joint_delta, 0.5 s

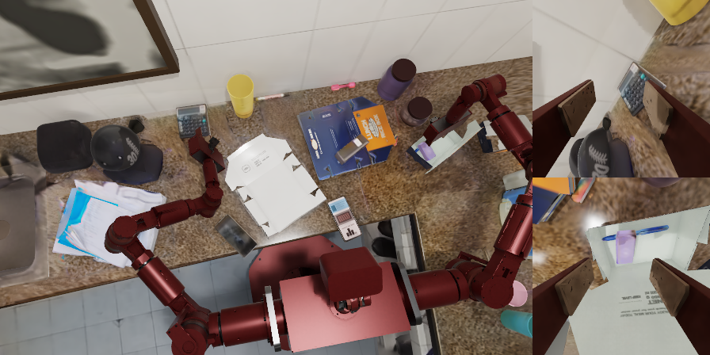R joints 26 56 -29 -49 110 92 -10, 474 -526 137, -15 -7 -99, 35 -94 1, 55. L joints -22 58 41 -108 -14 67 -55, 632 321 141, 89 9 -45, -36 -46 -81, 46. Camera 164 163 1345, 22 -4 -98, -17 -99 0

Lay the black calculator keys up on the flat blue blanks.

R494498500505501499497500 L611539425574548586325501
